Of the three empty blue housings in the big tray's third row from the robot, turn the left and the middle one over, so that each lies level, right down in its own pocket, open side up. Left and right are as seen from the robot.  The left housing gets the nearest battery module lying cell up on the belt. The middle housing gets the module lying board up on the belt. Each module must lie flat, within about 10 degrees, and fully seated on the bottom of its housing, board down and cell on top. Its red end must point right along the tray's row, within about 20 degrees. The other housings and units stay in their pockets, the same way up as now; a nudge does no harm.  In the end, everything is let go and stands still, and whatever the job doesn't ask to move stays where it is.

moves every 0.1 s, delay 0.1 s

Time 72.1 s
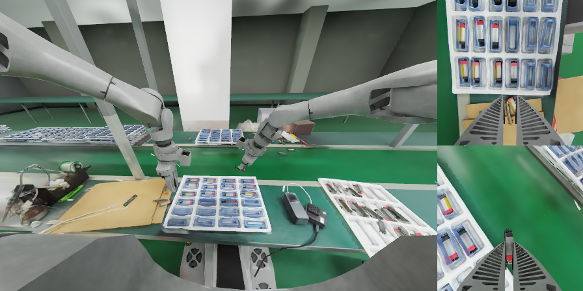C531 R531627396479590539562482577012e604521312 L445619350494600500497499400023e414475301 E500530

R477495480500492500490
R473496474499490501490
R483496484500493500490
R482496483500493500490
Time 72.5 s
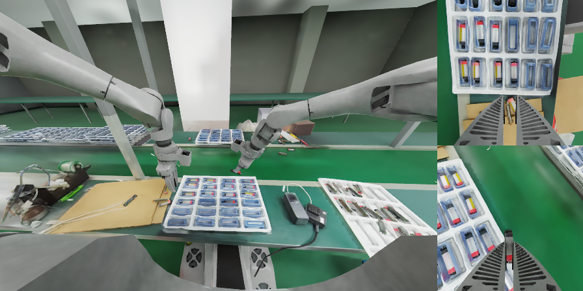C531 R523627388474590535553483583012e604519312 L445619350494600500497499400023e414475301 E500530

R477496478500491501490
R474496473499490501490e499503501
R482496484500494501490e499504501
R484500481499494500490
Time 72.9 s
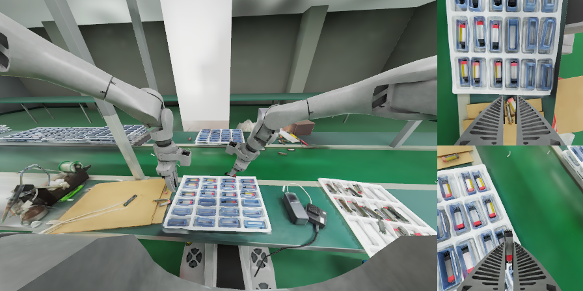C531 R514625380469590531543484589012e604519313 L445619350494600500497499400023e414475301 E500530

R479499476499492500490
R474497471499490500490
R482496482500493500490
R481495483500493501490
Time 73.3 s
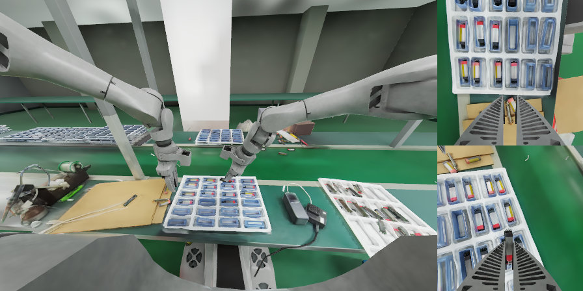C531 R507626371467590526534486593012e602519314 L445619350494600500497499400023e414475301 E500530

R477495479500491501490
R472494474500489501490
R479494484500493501490
R479494484500493501490e493504504
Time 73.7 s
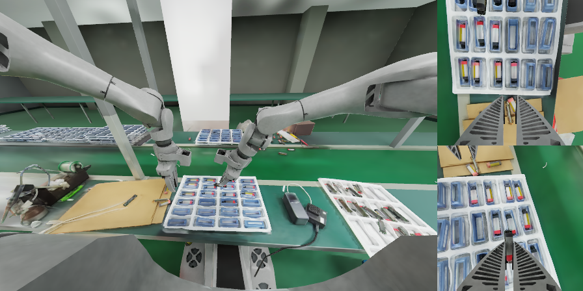C531 R499626362464591521523487596012e599519315 L445619350494600500497499400023e414475301 E500530

R474495478500491501490e491505505
R475500470498490500490
R483499480499493500490
R485502484500495500490
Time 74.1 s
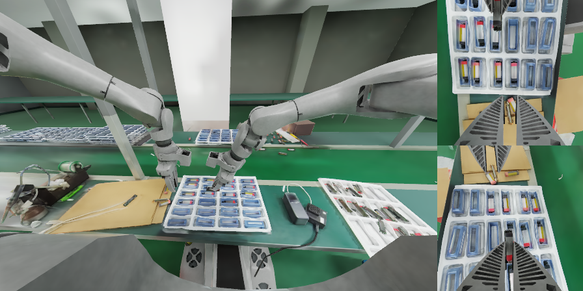C531 R490625354461590516512488598012e596520317 L445619350494600500497499400023e414475301 E500530

R484505484500494501490
R484505484499494501490
R486504486499496501490
R490502490500497500490
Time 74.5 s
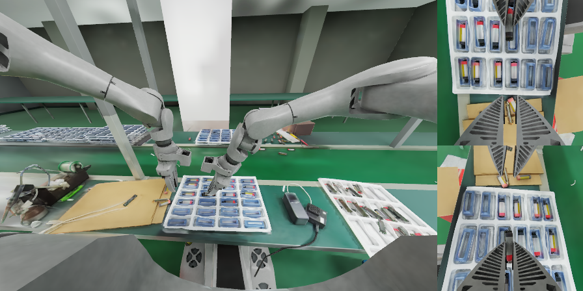C531 R485627348459590513505488599012e593521319 L445619350494600500497499400023e414475301 E500530

R493504495
R496505498
R498506500
R498507501e501509499
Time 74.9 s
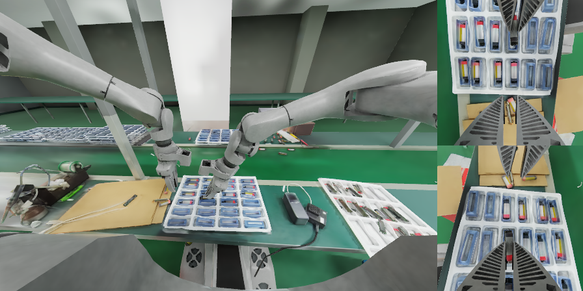C531 R483629346459591512503488599012e591522319 L445619350494600500497499400023e414475301 E500530

R498506500e501510499
R499506500
R500505501
R500502502
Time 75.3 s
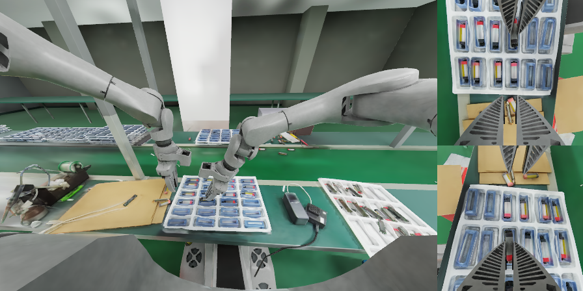C531 R483632346459590512503488599012e591525319 L445619350494600500497499400023e414475301 E500530

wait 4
R499500500
R498502500
R497503500
R496503500
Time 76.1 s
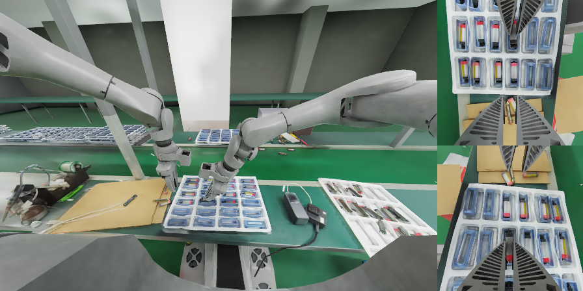C531 R483633346459591512503488599012e591526320 L445619350494600500497499400023e414475301 E500530

R496503500
R496502500
R497501500
hold
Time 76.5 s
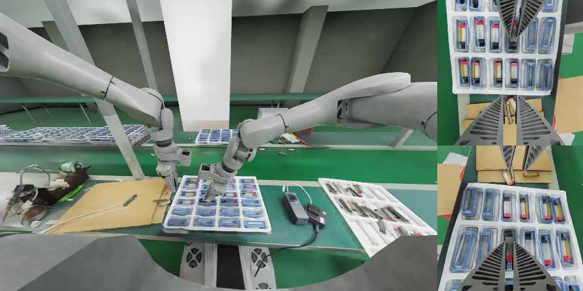C531 R482634346459591512503488599012e590527320 L445619350494600500497499400023e414475301 E500530

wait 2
R499501500
R500502500
R500503500
R501504500
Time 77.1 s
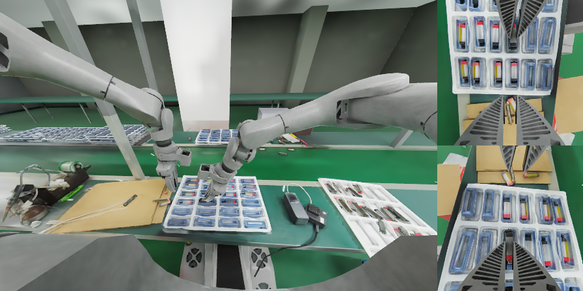C531 R481634347459590512503488599012e590527320 L445619350494600500497500400023e414475301 E500530

R501504499
R500504499
R500502500
R500500500
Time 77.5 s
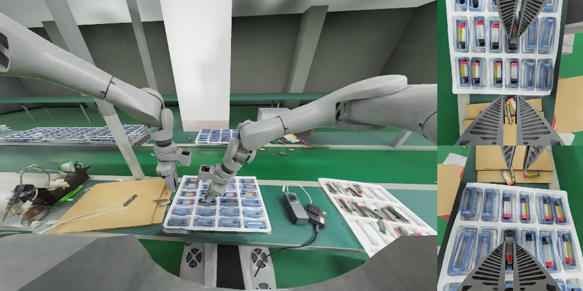C531 R481635347459590512503488599012e590528320 L445619350494600500497500400023e414475301 E500530

R500500500
hold
R501499499
R501498499
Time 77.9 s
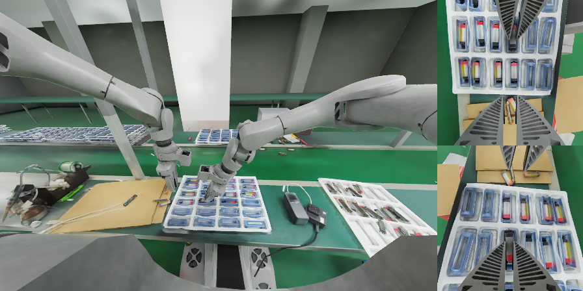C531 R481635347459590512503488599012e589528320 L445619350494600500497500400023e414475301 E500530

R501498499
R503495498
R504491498499500501490
R503493499
R501495500
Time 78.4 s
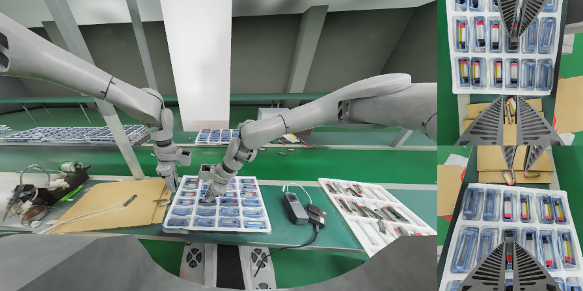C531 R482634346459590511503489599012e591527320 L445619350494600500497500400023e414475301 E500530

R499497500
R498497500
R498497500
R498497500
R499498500
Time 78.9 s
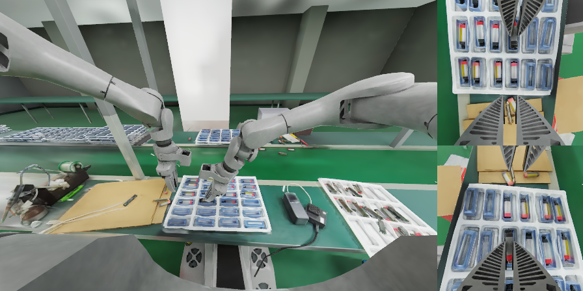C531 R482633346458590511503489599012e591527319 L445619350494600500497500400023e414475301 E500530

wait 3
R498501501
R497502501
R497501501
hold
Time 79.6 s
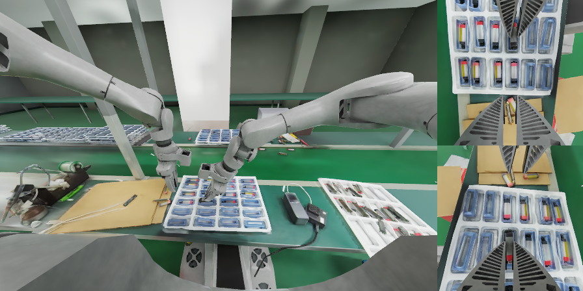C531 R481633346458590512503489599012e591526320 L445619350494600500497500400023e414475301 E500530

hold
R501502499
R501503499
R500504500
R500504500
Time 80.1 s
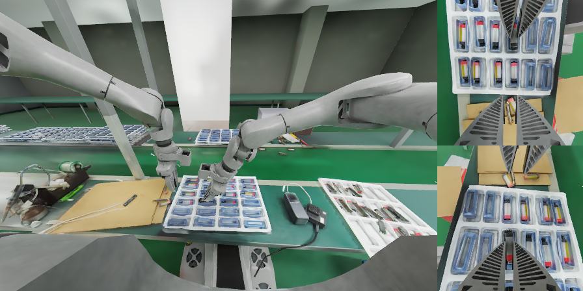C531 R481633346458590511503489599012e591527320 L445619350494600500497500400023e414475301 E500530

R501505500
R501505500
R502506500
R502504500
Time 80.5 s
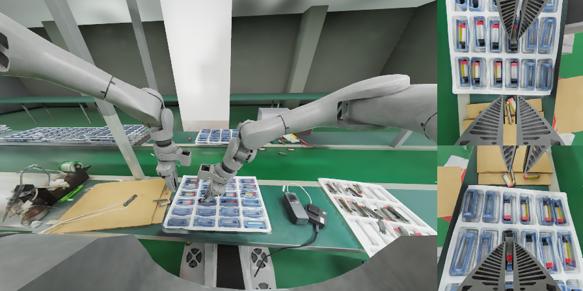C531 R480634346458590511503489599012e590527320 L445619350494600500497500400023e414475301 E500530

R502503500
R501503500
R501502499
R502502499
R502502499
hold
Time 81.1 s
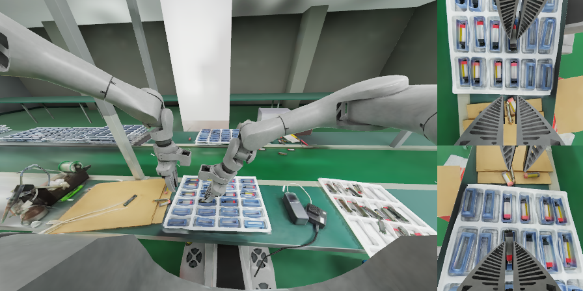C531 R481635346458590512503489599012e590528320 L445619350494600500497500400023e414475301 E500530

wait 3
R501500500501500500490
R501500500501501500490
hold
R501499498501502500490
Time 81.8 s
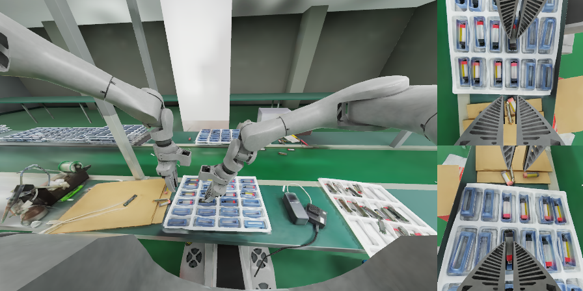C531 R481635347458590513503488599012e591528319 L445619350494600500497500400023e414475301 E500530

R502499498
R502499499
R502499501501502500490
hold
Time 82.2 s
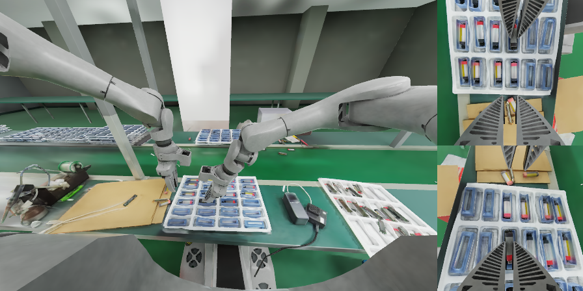C531 R481635346458590514505487599012e591528319 L445619350494600500497500400023e414475301 E500530

R501499500502502500490
hold
R501499499
R502498500501502500490
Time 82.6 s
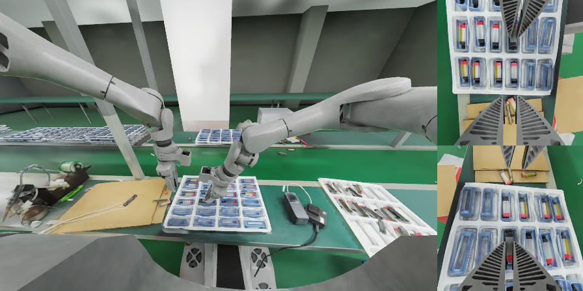C531 R482635346458589516507485599012e592529319 L445619350494600500497500400023e414475301 E500530

R502498500
hold
hold
R500501501
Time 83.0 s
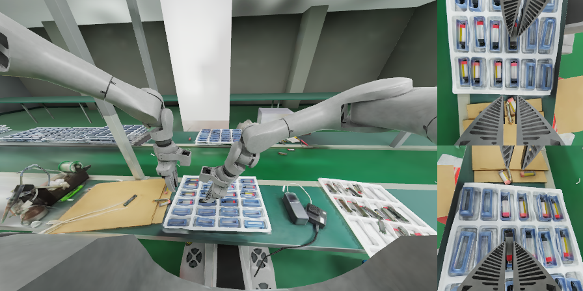C531 R482635346458589517508485599012e592529319 L445619350494600500497500400023e414475301 E500530

R500502501
hold
hold
hold
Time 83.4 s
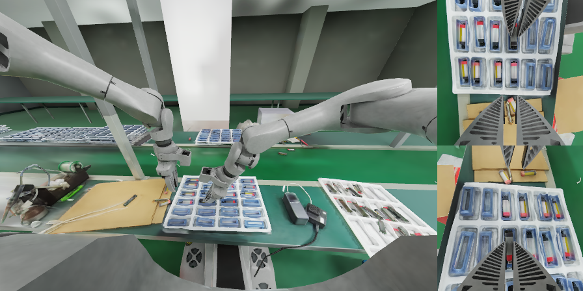C531 R482635346458589517508485599012e592529319 L445619350494600500497500400023e414475301 E500530

hold
hold
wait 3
R500500500501500500507
hold
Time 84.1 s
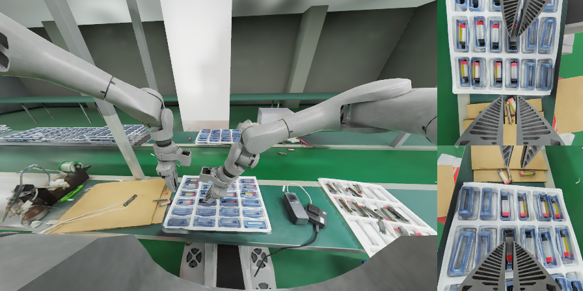C531 R482635347458589518508484598012e592529319 L445619350494600500497500400023e414475301 E500530

R500500498
hold
hold
R500500499500500500514
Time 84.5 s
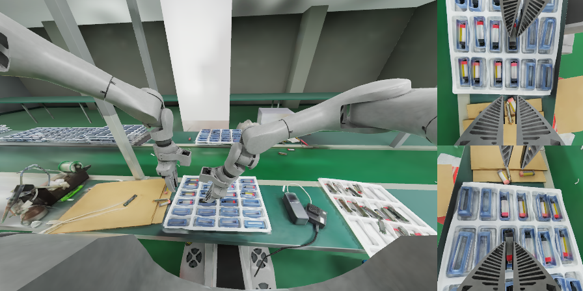C531 R482635346458589518508484598012e592529319 L445619350494600500497500400023e414475301 E500530

hold
R500500500500500500496
R500500500500500500489
R500500500500500500493
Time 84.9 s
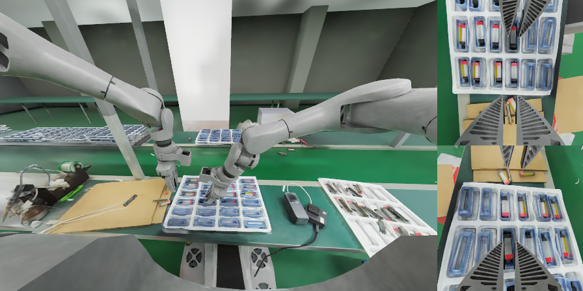C531 R482635346458589518508484598016e592529319 L445619350494600500497500400023e414475301 E500530

hold
hold
hold
R501492500500500500511
R501484500500500499511
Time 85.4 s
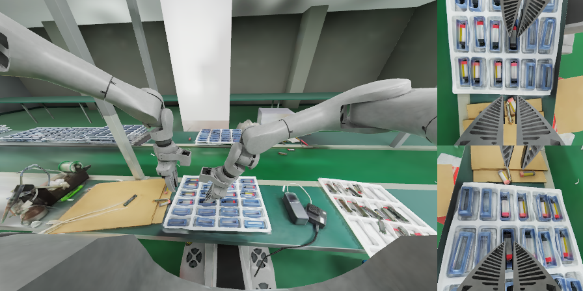C531 R482635346458589518508484598014e592528319 L445619350494600500497500400023e414475301 E500530

R511475501498500495507
R521472502497500491500
R531471506496500487500
R537471506495499485500
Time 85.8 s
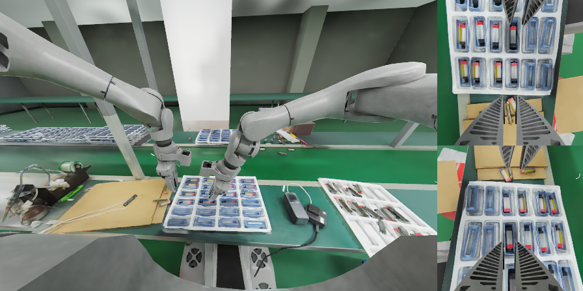C531 R489627345467593513507489599022e590521320 L445619350494600500497500400023e414475301 E500530

R539471507495500484500e483465503
R540471506495500484500
R534475505496500486500
R529478508498500488500
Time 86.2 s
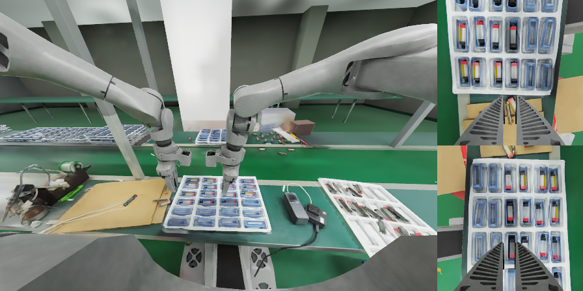C531 R504618344488599503505497600022e584508321 L445619350494600500497500400023e414475301 E500530

R522484506498499491500e484468496
R515488506499499493500e486468494
R502489508502499498500
R498494506
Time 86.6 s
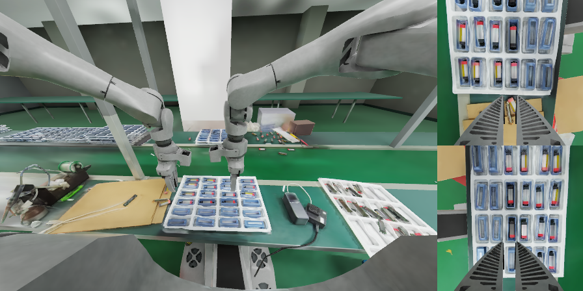C531 R513613345500600499504501600022e579498320 L445619350494600500497500400023e414475301 E500530

R498498502
R498499500
R498499500
R498499500
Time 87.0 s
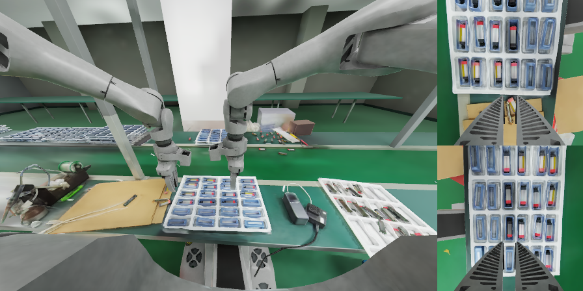C531 R513612346500600500504500600022e578497320 L445619350494600500497500400023e414475301 E500530

hold
hold
hold
hold
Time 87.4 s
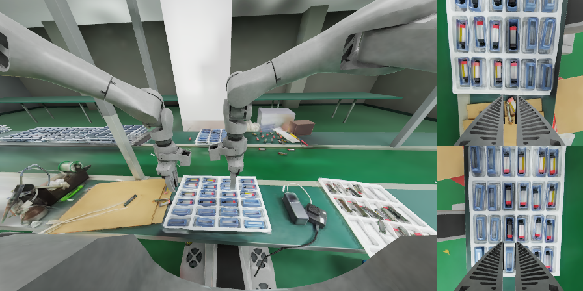C531 R513612346500600501504499600022e578497320 L445619350494600500497500400023e414475301 E500530

hold
hold
hold
hold
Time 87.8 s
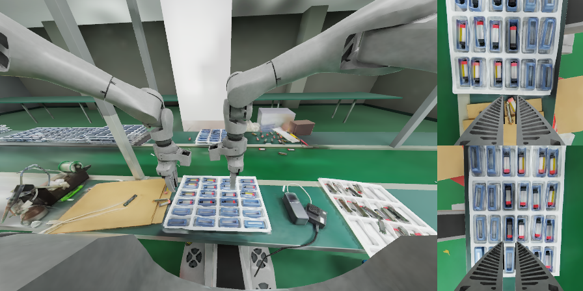C531 R513612346499600501504499600022e578497320 L445619350494600500497500400023e414475301 E500530

hold
hold
hold
hold
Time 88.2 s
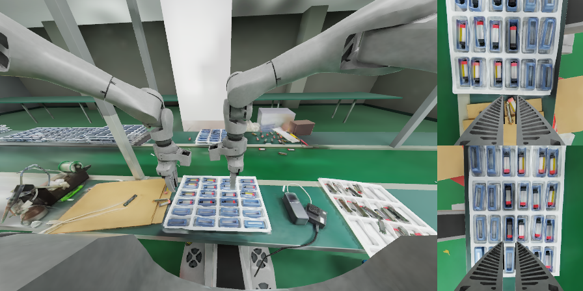C531 R513612346499600501504499600022e578497320 L445619350494600500497500400023e414475301 E500530

hold
hold
